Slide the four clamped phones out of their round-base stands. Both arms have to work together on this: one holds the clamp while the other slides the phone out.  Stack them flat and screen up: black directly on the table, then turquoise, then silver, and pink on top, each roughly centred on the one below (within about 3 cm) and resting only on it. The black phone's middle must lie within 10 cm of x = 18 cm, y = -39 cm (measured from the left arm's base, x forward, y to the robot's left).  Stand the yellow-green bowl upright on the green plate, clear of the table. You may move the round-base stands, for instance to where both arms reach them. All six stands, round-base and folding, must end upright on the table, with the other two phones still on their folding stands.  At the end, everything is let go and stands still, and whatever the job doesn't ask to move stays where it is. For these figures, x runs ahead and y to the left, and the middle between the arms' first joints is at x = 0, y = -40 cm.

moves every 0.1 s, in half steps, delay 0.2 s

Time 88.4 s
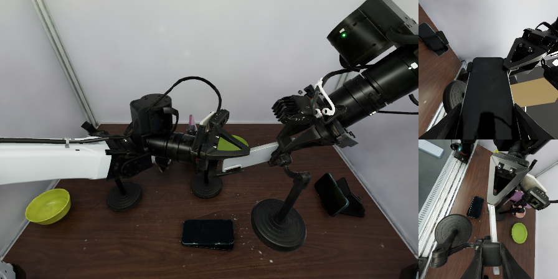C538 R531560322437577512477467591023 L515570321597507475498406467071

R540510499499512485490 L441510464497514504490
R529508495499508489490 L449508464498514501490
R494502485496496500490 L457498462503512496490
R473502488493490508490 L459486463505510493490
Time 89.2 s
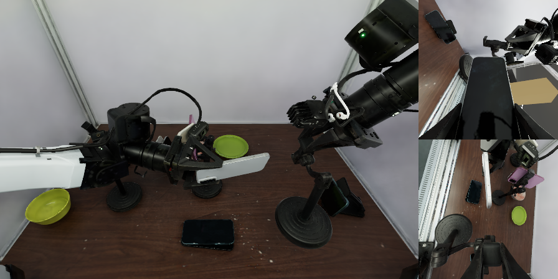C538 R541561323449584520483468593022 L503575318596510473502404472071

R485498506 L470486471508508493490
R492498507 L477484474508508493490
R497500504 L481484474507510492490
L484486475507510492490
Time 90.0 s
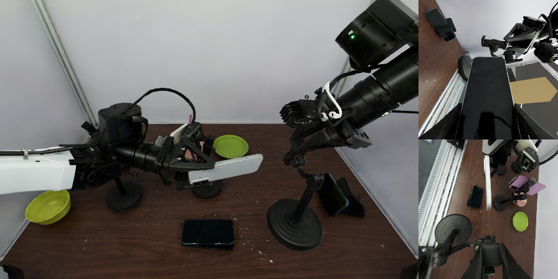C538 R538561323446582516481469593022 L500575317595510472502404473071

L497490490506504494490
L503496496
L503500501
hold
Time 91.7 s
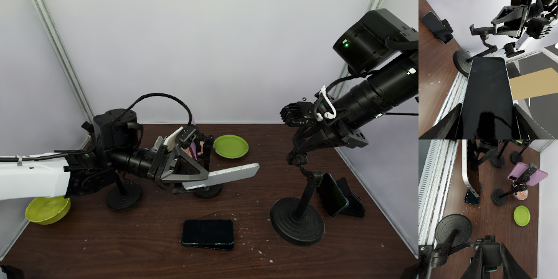C538 R542566328448584518486471595022 L498577314595511470497409459071

R520532562504504503490 L494580506537498509490
R519534565502504504490 L493584504541498509490
R515534558 L495572503534498509490
R519540565499506503490 L493578504537498509490
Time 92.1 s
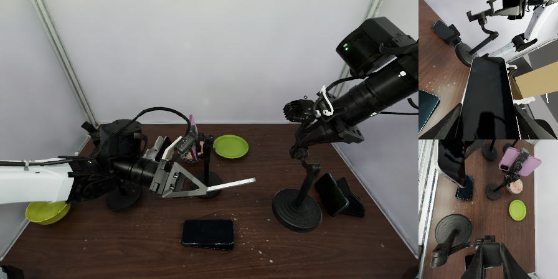C538 R547569336449583523492469595022 L497586315595518473499418442071

R520542566501506502490 L493578504541500509490
R516534555 L494568501536500508490
R520538562502504504490 L494574501539502509490
R522540565500506504490 L494574501543502508490
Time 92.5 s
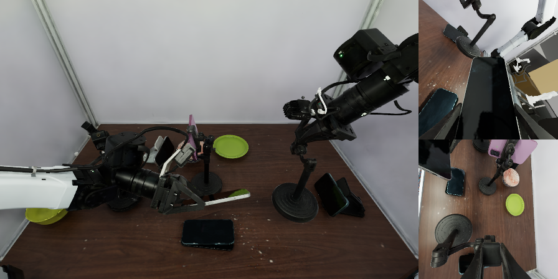C538 R551574346451583525497469595022 L495597315594525478502430428071

R519536556500504504490 L495562503538502507490
R523540563499506503490 L493564504542502507490
R524542565502506504490 L495562507546502505490
R521536555500504504490 L497552506540502503490
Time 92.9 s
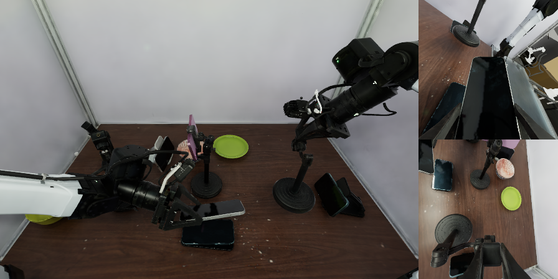C538 R556580355452583528502469595022 L493607315593534482505444417071

R525542559500506504490 L497558506541504505490
R526546561499506503490 L495558507546504505490
R521540550500506504490 L497548506540504503490
R521550550499508503490 L495556507545504503490
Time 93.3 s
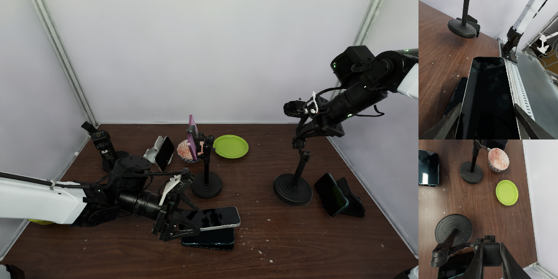C538 R560585363454583531507469595022 L492616316591540488505460408071

R518554545500508504490 L498554508548504504490
R513544536500506504490 L499544507540504503490
R510544527 L501540506536502503490
R504538516 L503532510532502501490
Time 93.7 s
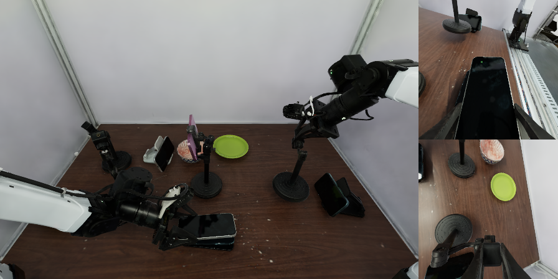C538 R564592370455583533512469594022 L490626316589545494505478402071

R499536507 L505532509530502500490
R498528505 L503528505523502501490
R498524505 L505520504517502498490
R498520505 L506514503511500496490
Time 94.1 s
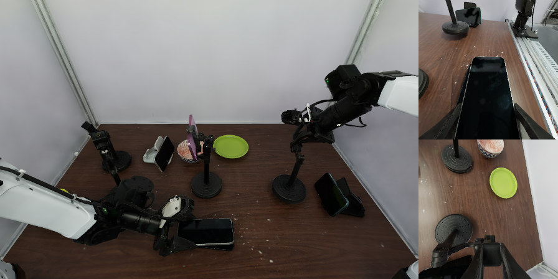C538 R565598372456583533513469594022 L489632317588548499504492400071

R499522503 L506514503507500496490
R500522500 L505514502
R500520500 L504514500
R498520501 L504514500
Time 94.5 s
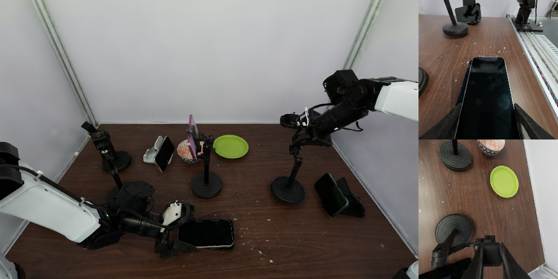C538 R565601373456583534513469594022 L489636317587548502503497400071

R498514501 L504510500
R500508500 L504506498
R500504500 L504500498
R499504498 L503502496
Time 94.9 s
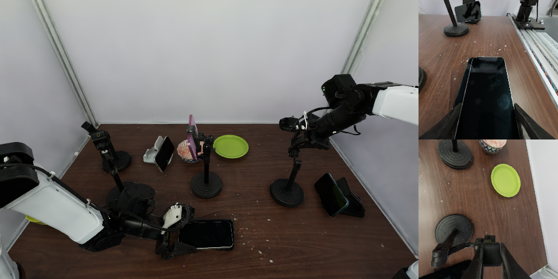C538 R565603373456583534513469594022 L489638317588548502503498400071

R499504498 L503502496
R499504498 L503502496
R501504497
hold
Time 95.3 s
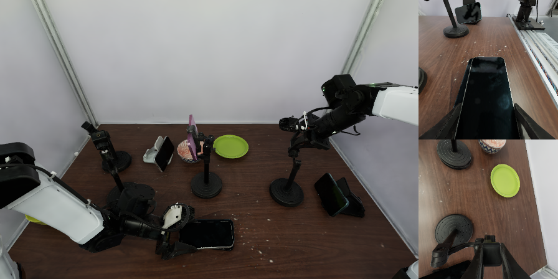C538 R565603373455583534513468594022 L489637317588547502503499400071

R499502498
R498502496
R498504496
R496504497
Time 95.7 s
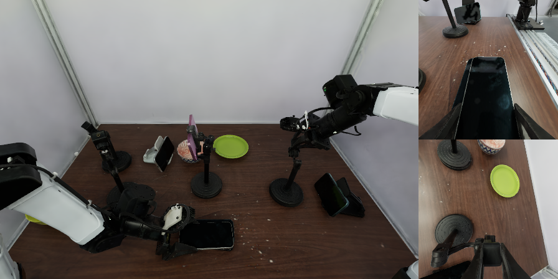C538 R565603373454582534514469594022 L490638317588547502503499400071

R498504496
R498502496
R500502496
R501502497
R501502497 L501496502
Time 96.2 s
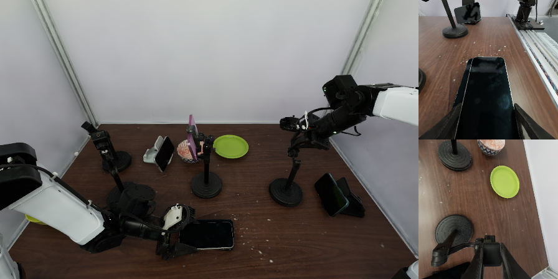C538 R565603373454582534514468594022 L490638317588547502503499400071

R500502496 L502490504
L506490511
L510492518
R503502496 L511490524
R504502498 L514490526
R501502497 L516492525
L513496525
L510502522
R504502498 L507500517
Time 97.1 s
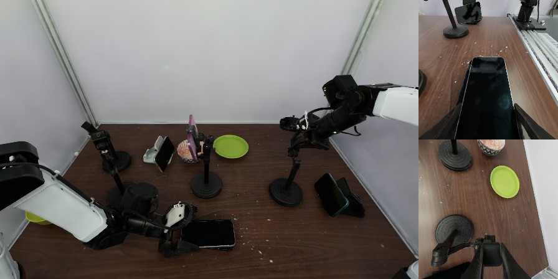C538 R565603373454582534514469594022 L491638319588548502503498400071

R504502498 L505500513
L504500511
L503500510
L503498510
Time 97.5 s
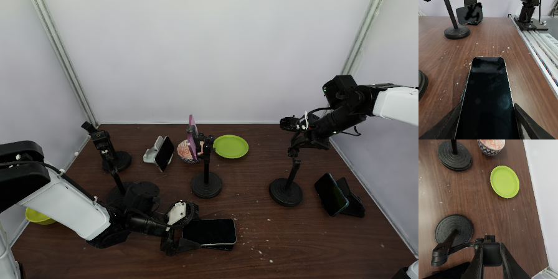C538 R565603373454582534514469594022 L492638320588547502503499400071

L503498510
L502500508
L501500506
hold
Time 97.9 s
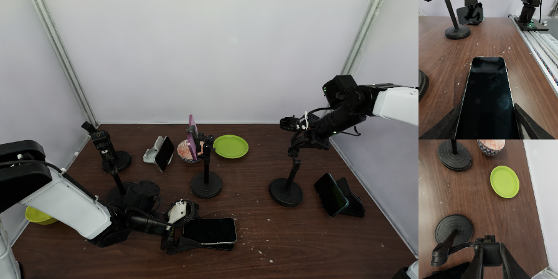C538 R565603373454582534514469594022 L492638321588547502503498400071

hold
hold
hold
hold
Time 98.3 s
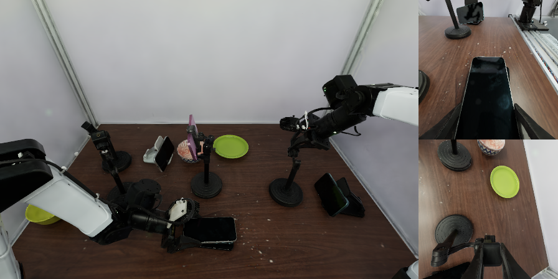C538 R565603373454582534514469594022 L492638321588547502503498400071

R501502497499502498532 L499498498500500500515
R501502497499502498532 L499498498500500500515
R502502499499500498529 L499498498500500500515
R503496505
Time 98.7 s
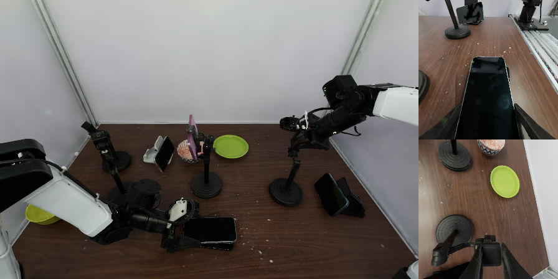C538 R565604373454582533515470594038 L492638321588547501502498400078

R500494509507498496500
R500494509508498498500
R500494509508498498500
R509480504508498498500 L491472500
R517466498506498499500 L482442501
R519458494506498499500 L478428501
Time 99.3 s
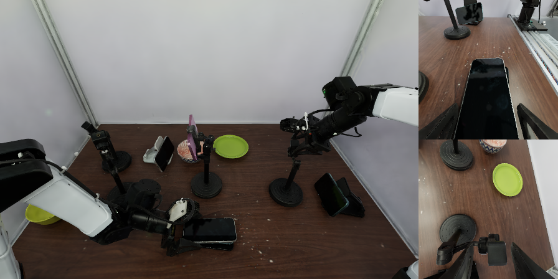C538 R565604372454583532515472595053 L492638321588547501502498400085

R526444486 L476414506500494500500
R532434483 L473426505493490504500
R525448484 L478442519484476509500
R514466488 L484450534481462511500
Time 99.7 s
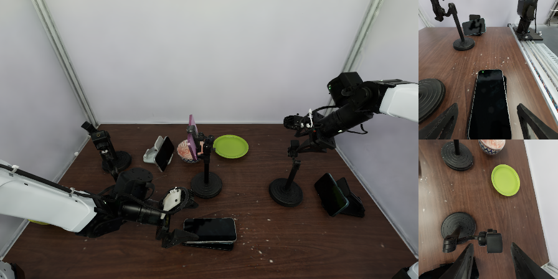C538 R567600371455583534515470594053 L490625322590544504504501400085

R503486489 L492460548477448512469
R500494496 L496468555475442513469
R499492498 L496470552477438512479
R500490500 L498468542480436509500
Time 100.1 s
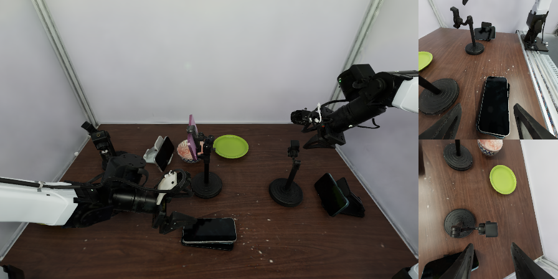C538 R570595369456583534515469594053 L488614327588546514518496402066

R498492501 L494468535483434507500
R499494503 L490468533487432505500
L487466534489432504500
L486464537490430503500
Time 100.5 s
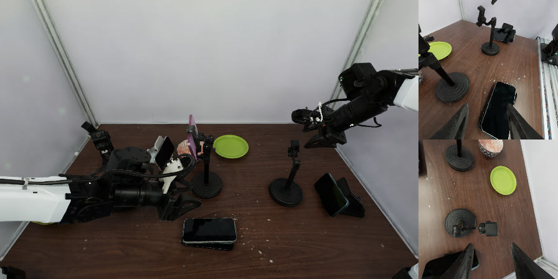C538 R570594369455582534514469594053 L489609331580551532542490410055

L482462542492430502500
R501504502 L478462544494428501500
R501504502 L474462548495428498500
R501504502 L471468552495428498500
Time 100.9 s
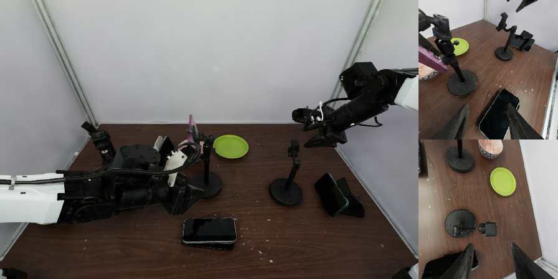C538 R570594369454582534514469594053 L490603334568554549565488425055

L471468552495428498500
R500504500 L471468548495430498500
L469454540498430496500
L467440532500432496500
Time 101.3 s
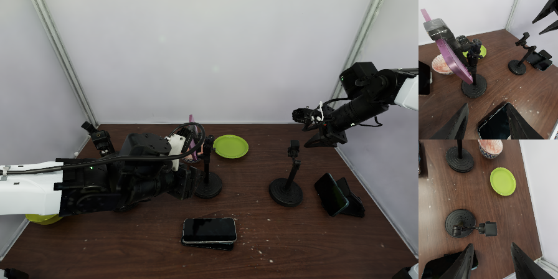C538 R570594369454582534514469594053 L489595340553553566583484446055

L466436530503434496500
L466442530504440498500
L467458527503446501500
L468484520503460505500
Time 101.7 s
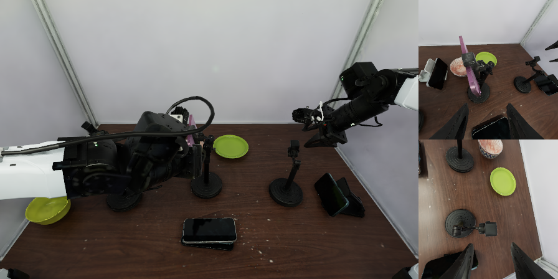C538 R570594369454582534514469594053 L488582344537551578593479470055

L473500522502464508500
L478510526502470508500
L485508531503470505500
L488506532505474504500
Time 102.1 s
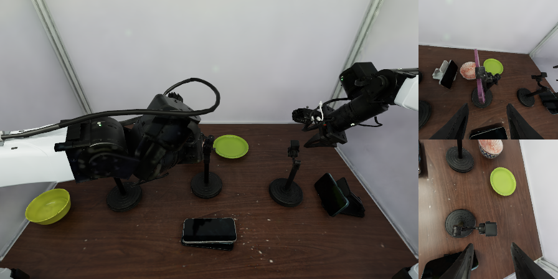C538 R570594369454582534514469594053 L486577347525550583596477485055

L486504528505476504500
L484500529505476504500
L482500530505476504500
L482500530505476504500
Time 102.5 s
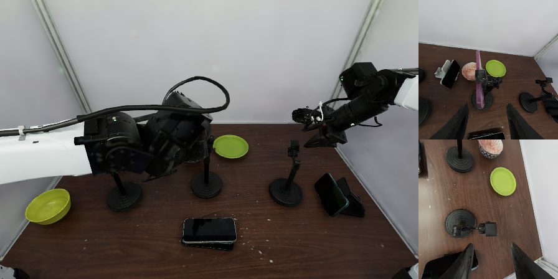C538 R570594369454582534514469594053 L487577349519551584597477491055

L482504526505478504500
L482506521505482504500
L481506515505484504500
L482504512505486504500
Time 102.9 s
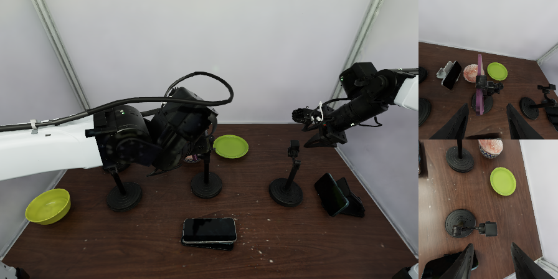C538 R570594369454582534514469594053 L487577352515551585597477497055

L483504511506486506500
L483504511506488506500
L486504512506490506500
L490502507505492504500
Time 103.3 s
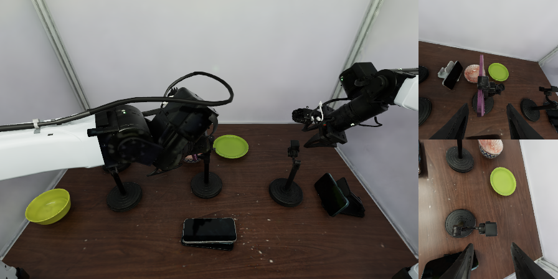C538 R570594369454582534514469594053 L487577352513551585597477499055

L493502504
hold
hold
hold
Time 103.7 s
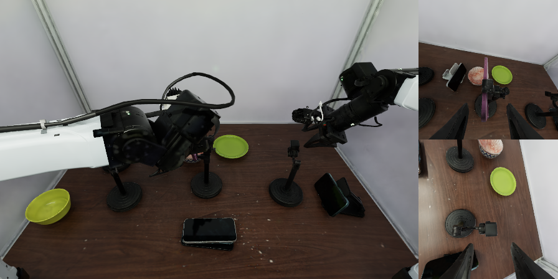C538 R570594369454582534514469594053 L485577354508549587598479502055

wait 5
L503510523499502498500
L503518551503502496500
L507530571
L513542582
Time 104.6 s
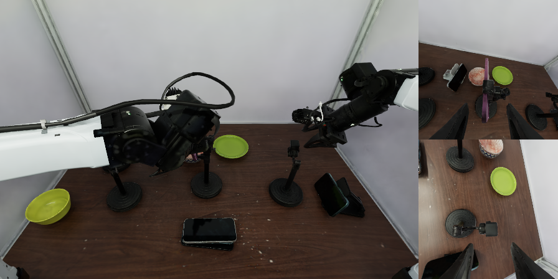C538 R570594369454582534514469594053 L485577355508548587598478503055

L518538554498508501500
L521526525498510501500
L519510506499510498500
L515502499499510498500
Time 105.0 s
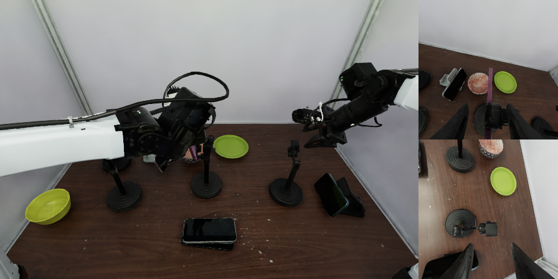C538 R570594369454582534514469594053 L484582366505548588597478506055

L513504500499508498500
L511506499500508500500
L509504500500506500500
L504506498
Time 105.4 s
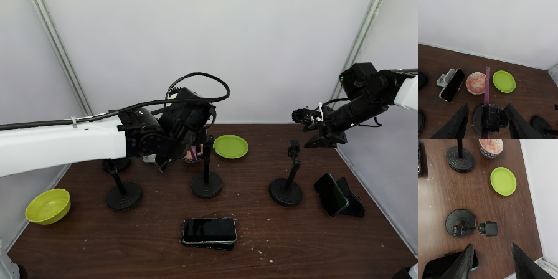C538 R570594369454582534514469594053 L485582366507548588597477504055

L502502499500502500460
L499500498500500500460
L497498499500500500460
L497496499500500500478
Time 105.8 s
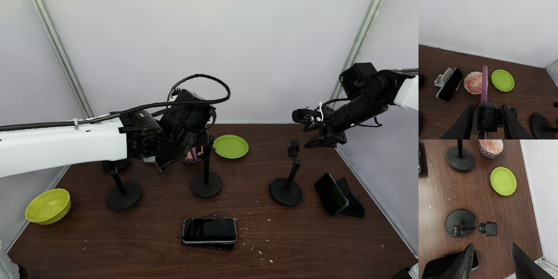C538 R570594369454582534514469594053 L486583366509548587597477502031

L499496498500500500479
L497498499500500500478
L502468499500504500490
L508438498500508500490
L508432498500508500490
L530416497502522499490
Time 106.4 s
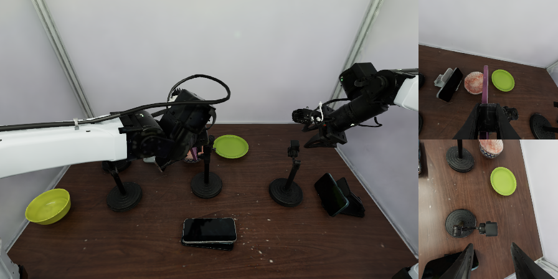C538 R570594369454582534514469594053 L486583366510548587597478502022

L550406500505534493490
L577398499508542486490
L595390499510548481490
L581392502514536476490
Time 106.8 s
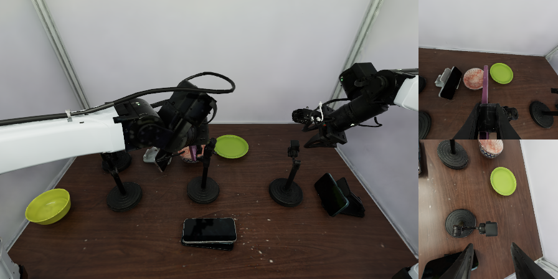C538 R570594369454582534514469594053 L489581364516555582598485490022

L586388499515536474490
L592384493517540473490
L582382496519532472490
L588378491517536468490
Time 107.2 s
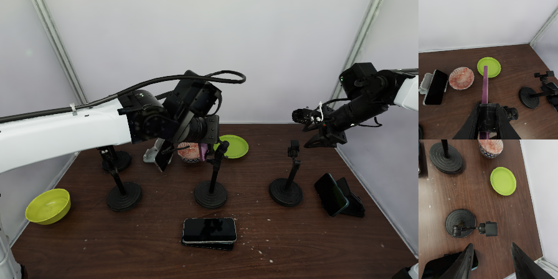C538 R570594369454582534514469594053 L499580362531560574595486471022

L592376482517542468490
L579378487517534468490
R507472496498502505500 L586378478518540465490
R514442492497504511500 L590380469516544466490
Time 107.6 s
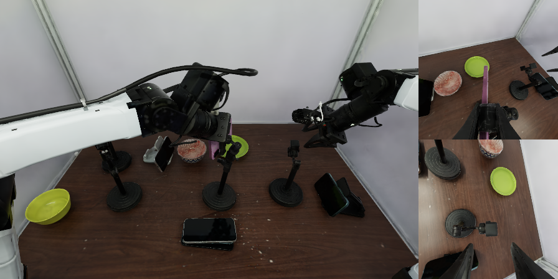C538 R570594369454582534514469594053 L508578361544562566588485455022

R520414487495506516500 L599380460516552466490
R513424486495504516500 L583380469515540465490
R509426475490504519500 L582378462515542465490
R501428463485502522500 L578380455513546466490
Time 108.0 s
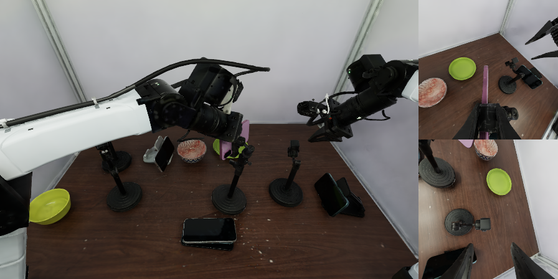C538 R573587370453581537517468593053 L517577358556562555578483440022

R500410462484504525500 L586382449512554464490
R495400457484504529500 L586388440511558462490
R487400448479506532500 L583396430509562463490
R481408440476506536500 L577404424510564465490
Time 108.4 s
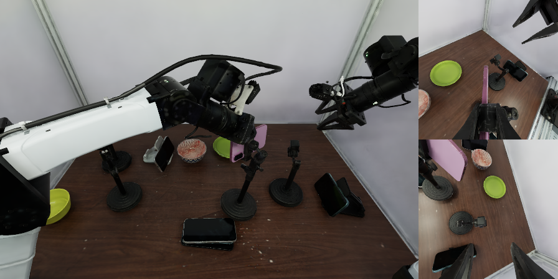C538 R574576369449578537521470593053 L526577353566563541564480426022

R475412436473506538500 L575406420510566465490
R457426425471506539500 L571410416509566463490
R443438420469506540500 L566412416508568464490
R436466407465502535500 L557422417506568465490
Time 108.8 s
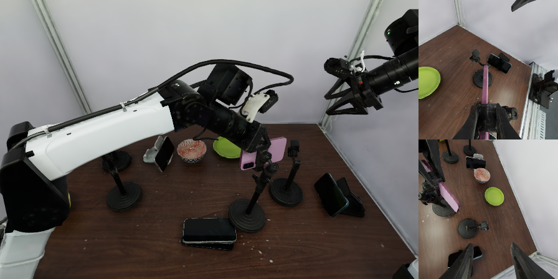C538 R573562365441572535527476593053 L534580346575563521543477413022

R432476396466496530500 L554434419504570466490
R433488386468490524500 L541452425503564469490
R441498387470488521500 L530458434502558470490
R451510397471488518500 L520472448501544472490
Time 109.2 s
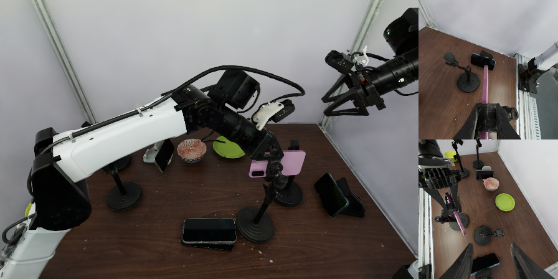C538 R566560356433569526530493595053 L541582339580560499518475405022

R458516411473488517500 L517488461500532475490
R466512425478490514500 L515500469497522479490
R474498444484492513500 L509498475499514485490
R476492452488494511500 L507496480497510490490
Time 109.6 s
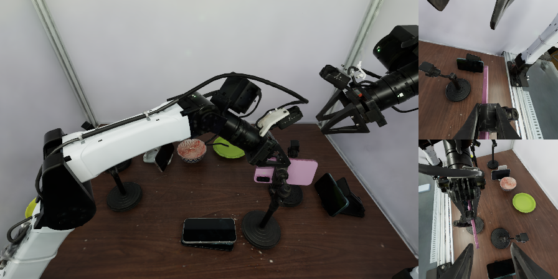C538 R560565344429569513524507597053 L544583334584553486500475403022

R478490455491494512500 L508496482497508495490
R479494452488494511500 L507496483497508495490
R481492456491494512500 L506498481498508496490
R483488459492494511500 L506496481498508496490
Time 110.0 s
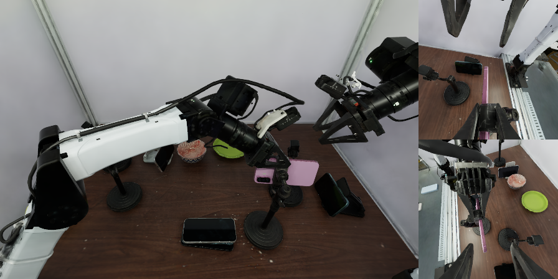C538 R558568339428569506521513597053 L544583334585550484497475403022

R483488461492494511500 L504496482496506497490
R482486462492494511500 L505498484496506497490
R483488461492494511500 L503498485496504497490
R485484465494494510500 L502496487
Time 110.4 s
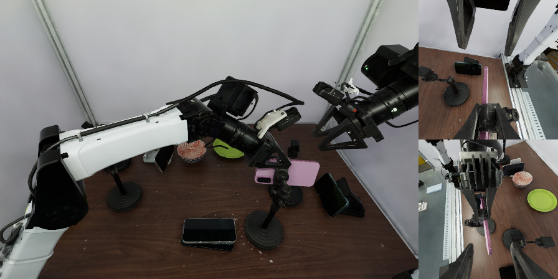C538 R557570337427568503520517597053 L544583334586549484495476403022

R487480468497496511500 L500496488
R487476473499496510500 L500496491
R487476473499496510500 L498496492
R488476474499496510500 L499496494
